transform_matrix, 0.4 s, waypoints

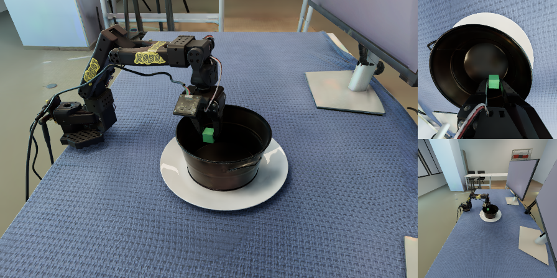R 255 -78 71, 6 -4 -100, -94 32 -7, 18. Camera 263 -489 388, -2 78 -63, 100 2 -2
matrix: -0.326 -0.944 0.057 0.255 -0.945 0.324 -0.041 -0.078 0.020 -0.068 -0.998 0.071; gripper: 0.018

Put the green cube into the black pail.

matrix: -0.318 -0.948 0.020 0.255 -0.948 0.317 -0.030 -0.080 0.022 -0.029 -0.999 0.043; gripper: 0.000
